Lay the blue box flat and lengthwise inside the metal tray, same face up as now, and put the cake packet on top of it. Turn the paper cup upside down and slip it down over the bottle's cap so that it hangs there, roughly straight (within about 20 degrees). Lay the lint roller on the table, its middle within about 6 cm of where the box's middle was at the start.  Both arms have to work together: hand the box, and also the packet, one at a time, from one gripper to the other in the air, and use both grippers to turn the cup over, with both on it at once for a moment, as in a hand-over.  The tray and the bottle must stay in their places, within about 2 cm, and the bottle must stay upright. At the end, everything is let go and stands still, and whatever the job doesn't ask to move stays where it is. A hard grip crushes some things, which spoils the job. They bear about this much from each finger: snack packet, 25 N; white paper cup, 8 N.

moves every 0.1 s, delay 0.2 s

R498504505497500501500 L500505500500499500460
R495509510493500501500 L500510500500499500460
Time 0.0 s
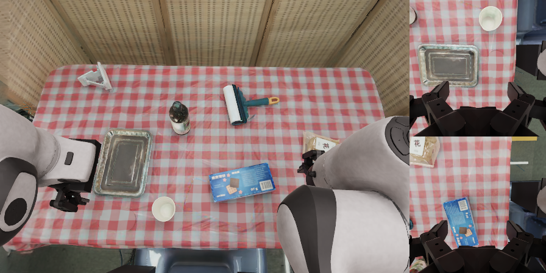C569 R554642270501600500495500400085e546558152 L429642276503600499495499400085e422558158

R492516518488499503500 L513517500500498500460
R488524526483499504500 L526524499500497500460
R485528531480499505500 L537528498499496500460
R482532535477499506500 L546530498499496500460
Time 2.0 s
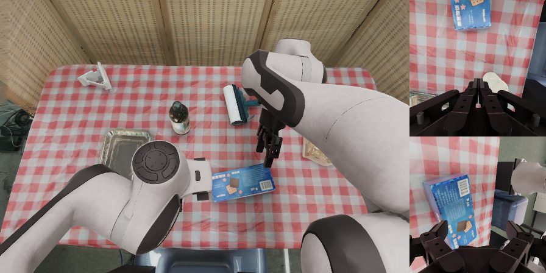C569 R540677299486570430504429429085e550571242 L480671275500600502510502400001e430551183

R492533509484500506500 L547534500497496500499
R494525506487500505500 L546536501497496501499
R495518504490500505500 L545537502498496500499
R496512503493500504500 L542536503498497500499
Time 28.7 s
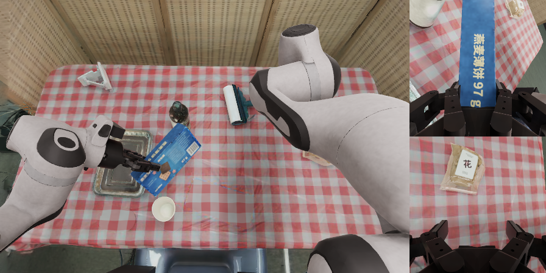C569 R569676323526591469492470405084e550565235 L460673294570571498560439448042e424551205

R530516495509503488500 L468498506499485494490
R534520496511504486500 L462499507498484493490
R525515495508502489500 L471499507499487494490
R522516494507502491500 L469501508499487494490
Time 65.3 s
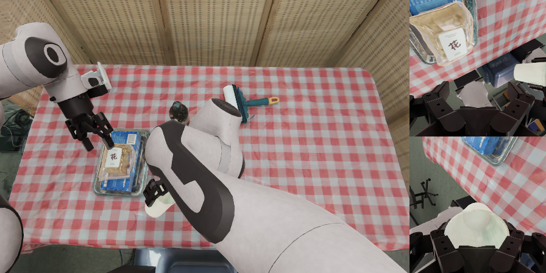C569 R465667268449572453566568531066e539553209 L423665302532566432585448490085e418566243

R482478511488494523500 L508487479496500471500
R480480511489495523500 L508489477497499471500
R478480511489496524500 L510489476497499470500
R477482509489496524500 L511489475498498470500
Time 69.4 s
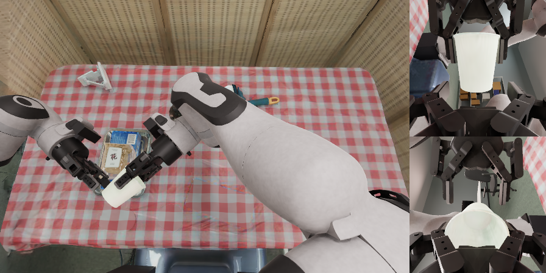C569 R446650274426507433503600508066e536568237 L437650271574501433494400493085e408565239

L515503487503500503500
L512503490503500503500
L510504492503499503500
L510505492502499503500
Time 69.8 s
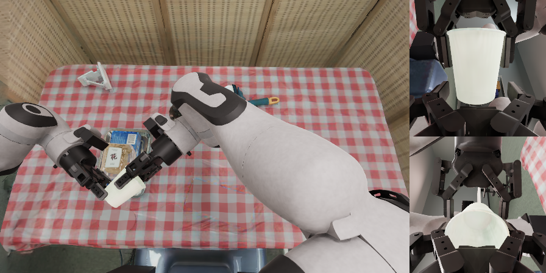C569 R446650274426507433503600508066e536568237 L442650266573500432494400493085e410563237

L511505492502499502500
L510505493502500502500
L510505493503500502500
L510505494503500503500
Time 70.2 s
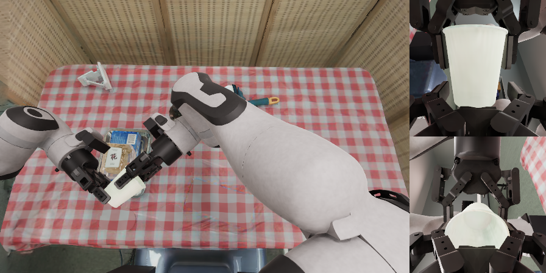C569 R446650274426507433503600508066e536568237 L444650264574500433494400493085e411562235

L508504495503500503500
L506504497502500503500
L505504498502500503500
L504504499502500503500
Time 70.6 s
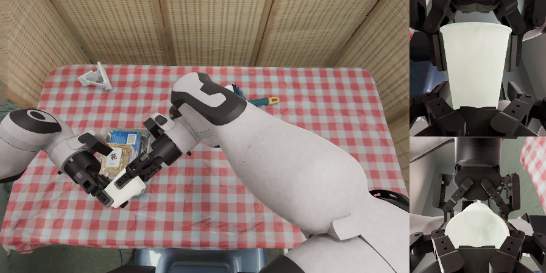C569 R446650274426507433503600508066e536568237 L446651262574500432494400493085e412561234

L504505500502500503500
L504505500502500503500
L503503500
L502501499
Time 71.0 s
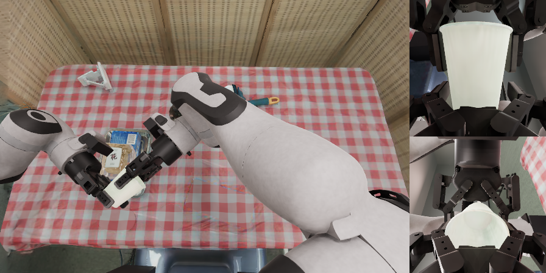C569 R446650274426507433503600508066e536568237 L446651262574501432495400493085e412561234

hold
hold
hold
hold
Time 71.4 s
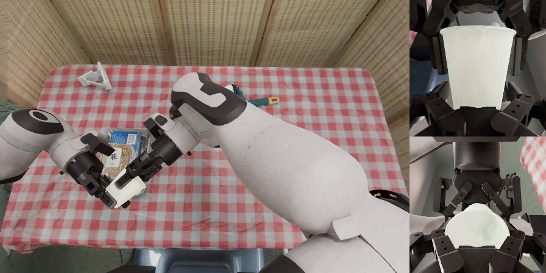C569 R446650274426508433503600508066e536568237 L447651262573504432496401491085e413560233

hold
hold
hold
hold
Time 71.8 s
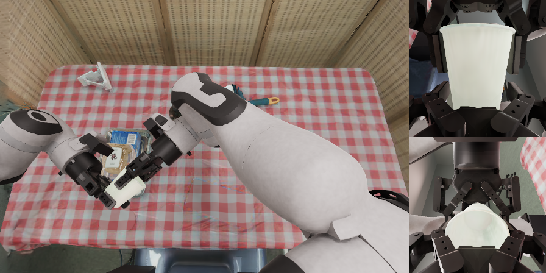C569 R446650274426508433503600508066e536568237 L447651262574504433497401491085e413560232

L500500501500500500465
L500501501500500500465
L500501501500500500467
L500501501500500500482
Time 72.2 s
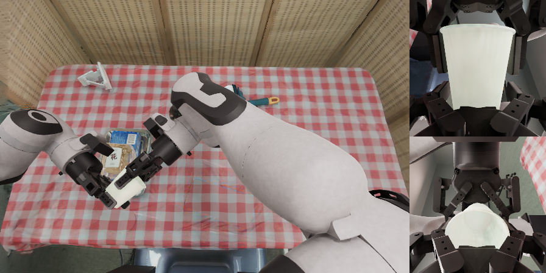C569 R446650274426508433503600508066e536568237 L447651262574504432497400491076e413560232

hold
hold
hold
hold
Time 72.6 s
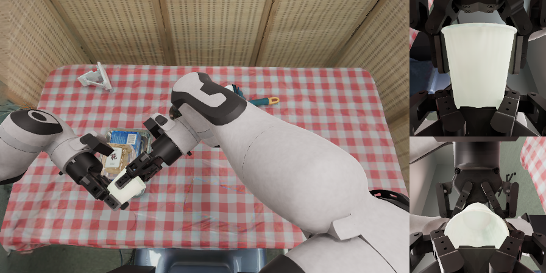C569 R446650274426508433503600508066e536568237 L447652262574504433497400491050e413560232

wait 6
R500500500500500500519
R500500500500500500519
R500500500500500500517
hold
hold
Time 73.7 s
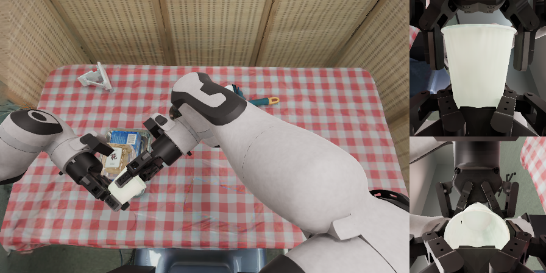C569 R446650274427508433503600508083e536568237 L447652262574504433497400491050e413560232

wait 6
R505500505
R510499510
R521498520
R531497528
R529497526
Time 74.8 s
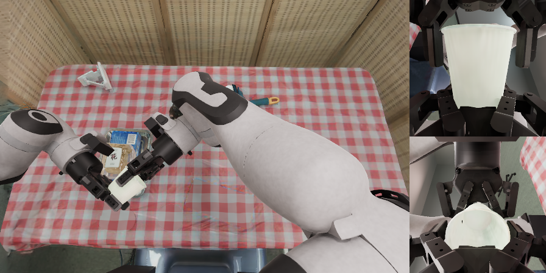C569 R447650275426508433503600508085e537568238 L447652262574504433497400491050e413560233

R531497528499499501480
R531499529499499501480
R525500524499498501482
R530499522504498499500
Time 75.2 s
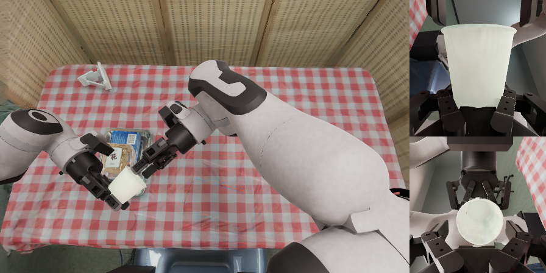C569 R455648281425509434504599509083e539568239 L447652262574504433497400491050e413560233

R535497518509497498500
R540494517514497497500
R543493519517496497500 L496498501498499501500
R545493521519496496500 L493498503497499502500
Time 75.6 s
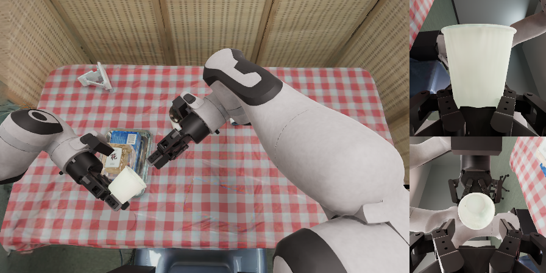C569 R465649289426514434506599514065e543569240 L447652262574504433497400491050e413560233

R545493522519496496500 L489497505495498504500
R542496524519496496500 L489493514492497507500
R540499526519495496500 L489490522489495509500
R539503528519495496500 L490487528488494510500
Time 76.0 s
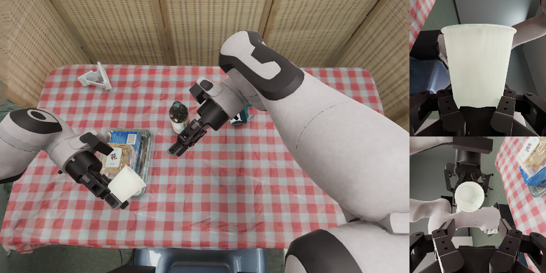C569 R478648296429529436511595531065e545568239 L446652263574505433500400493050e413560233

R537506531519495496500 L495487532487494510500
R536508533519494496500 L498487532486494510500
R535509534519494495500 L501488532486494510500
R524508525514495497500 L500491522489496507500
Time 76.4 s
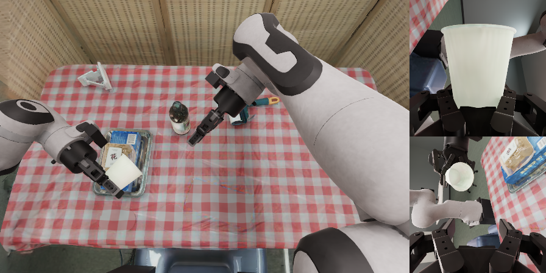C569 R489648303433542439514588545065e547567238 L445649270577506436510400502050e412561234

R523510527513495497500 L502491522489496507500
R525514529514493497500 L504490524488496508500
R530517535516492496500 L506489528487495509500
R522514528512494498500 L504491521490496506500
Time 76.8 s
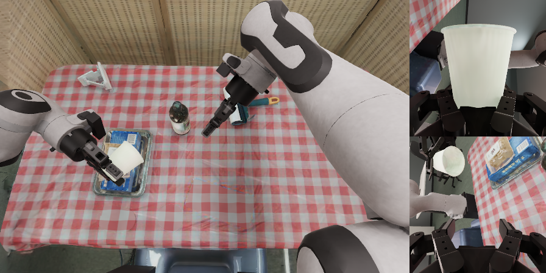C569 R499650312439556444517578560065e548568239 L446646279580506440519403516050e412562236

R523515530512494497500 L504491522490496506500
R526517532513493496500 L505491524488496507500
R530518537515492495500 L506490528486495509500
R522514529511493497500 L504492521490496506500
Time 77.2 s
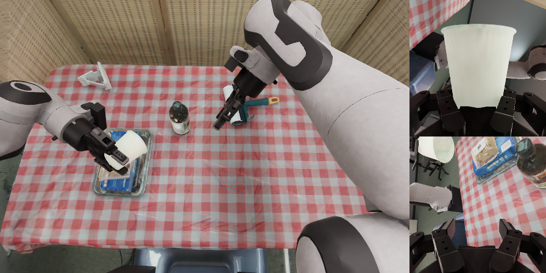C569 R506653319444566450517569571065e549569241 L449644286582507443526407527050e412563238

R522515530511493497500 L505493522490496507500
R524518533513492495500 L506493524488495507500
R528521538515491494500 L508492528486494509500
R521516529511492496500 L505495522490496507500
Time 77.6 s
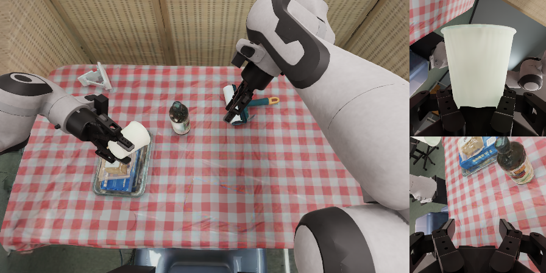C569 R514657328451575455517559579065e550571243 L451641293584506446531413538050e412564239

R521517530511492496500 L506496523490496507500
R523520532512491495500 L508496526489495508500
R527523537514490493500 L510495531487494509500
R520518528510492495500 L506497524491495507500
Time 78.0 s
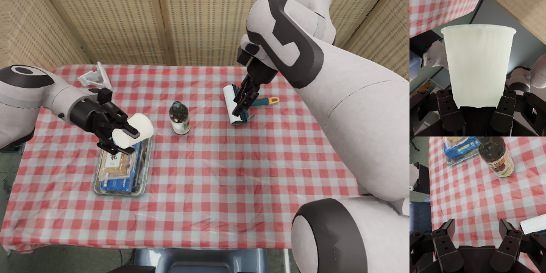C569 R520660335457581461515549586065e550573245 L454639298585506448535420548050e413565241

R520520529510492495500 L507498524490495507500
R522523531511491494500 L508498526489494508500
R525526536513489492500 L511497531487493509500
R519521528509491494500 L507498524491495507500
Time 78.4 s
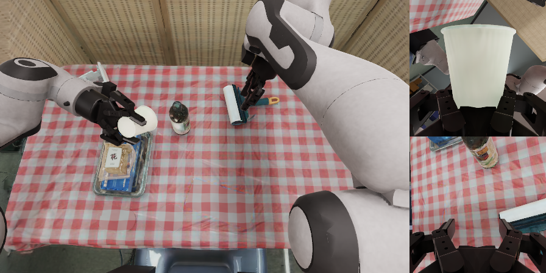C569 R528666344465589469512537592065e550576248 L458638306587506451538429560050e413567243

R518524528509491493500 L508498524490495507500
R519527530510490492500 L510498526489494508500
R522531534512489491500 L512498531487493509500
R515524526509491493500 L508498524490495507500
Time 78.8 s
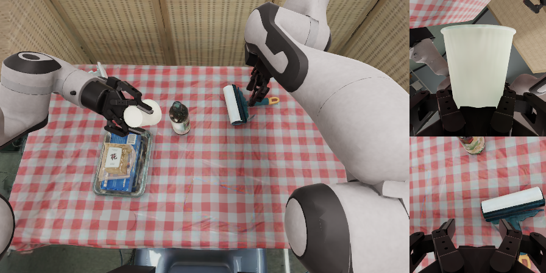C569 R534672351473593476507526596065e550579251 L461637313589507455540440569050e414568245

R515528525509491492500 L509499524490495506500
R516532526510490491500 L510500526488494507500
R518537528511488489500 L513500530486493508500
R516544525511488489500 L518502535484492509500
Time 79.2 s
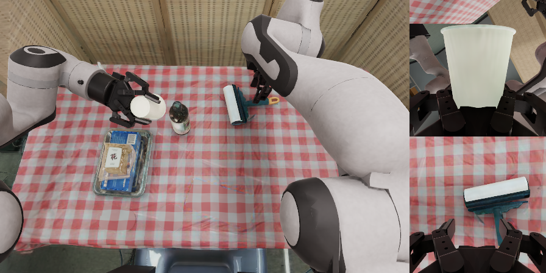C569 R539679359482597484502516599065e550583254 L465636319591507458540451578050e416570247

R513548520511488488500 L522504538482492509500
R509540513509490490500 L518504531486493507500
R506530506506492492500 L518508528486494507500
R504519502504493494500 L517510526486493507500
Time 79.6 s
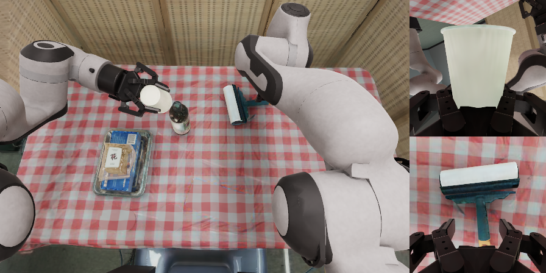C569 R544691366493600495493505600065e548587256 L471637328593508463537468587050e417572250

R504511501503494495500 L516510525486493506500
R504507501502496496500 L511507519490495504500
R504505500502497497500 L509507515492496504500
R504504500501497498500 L507507512492496504500
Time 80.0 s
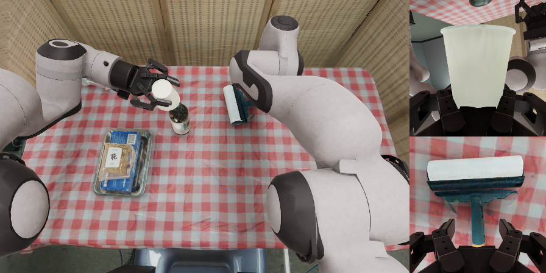C569 R544697367498600498489501599065e547589257 L477640335594509467534483593050e419575253

R504504499501497498500 L506507511493495503500
R504504499501497498500 L506506510494495503500
R503504499501497498500 L505505509495496503500
R502503499 L504504508495496502500
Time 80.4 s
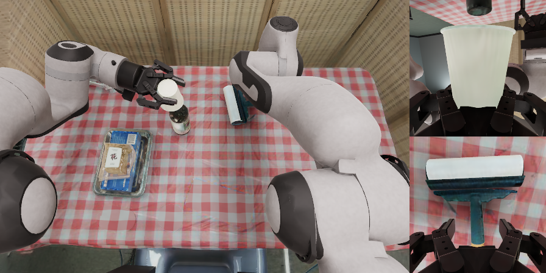C569 R544697368498600499489501599065e547589257 L480643337594509468532491594050e420577255

R501502499 L504504507495496502500
L504504506495496502500
L503504505496496502500
L502502504498497501500
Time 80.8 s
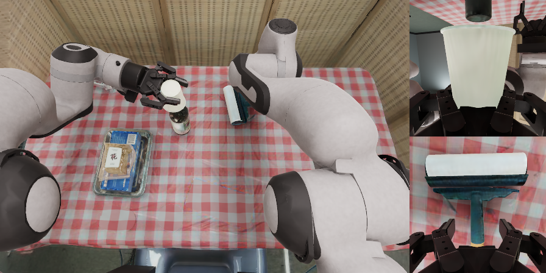C569 R545698367500600500486500599065e546589257 L482645338595510470530497595050e421577256

L500500504499497501500
L499498503
L499498503
L499497503
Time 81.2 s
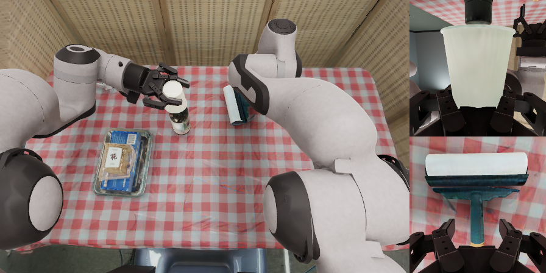C569 R545699367500600500486500599065e546589257 L483647338595510471530499596050e421578256

L499497503
L499497502
L499497500
L499497499
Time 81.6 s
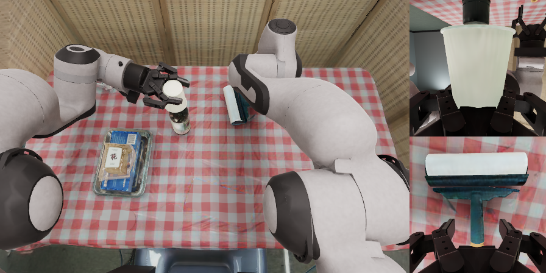C569 R545699367500600500486500599065e546589257 L483647339595510472528500596050e421578256

L499497498
L499497498
L499498498
L499499498
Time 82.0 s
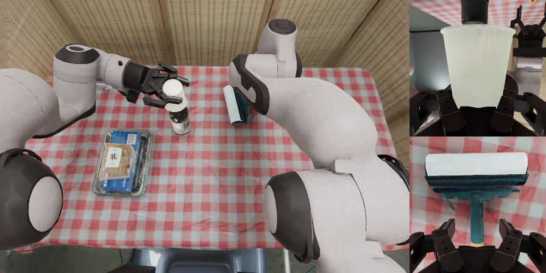C569 R545699367500600500486500599065e546589257 L483647340596510473528500596050e421578256

hold
hold
hold
hold
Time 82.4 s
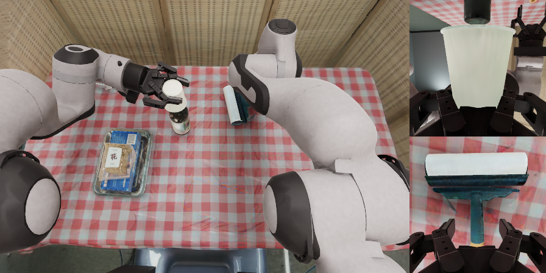C569 R545699367500600500486500599065e546589257 L483646339596511473527500596050e421577255

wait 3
R502501500 L501502501
R504504500500499500500 L502504501
R505512500 L502510501
R506520500500498500500 L501515501
R505528501 L501519501
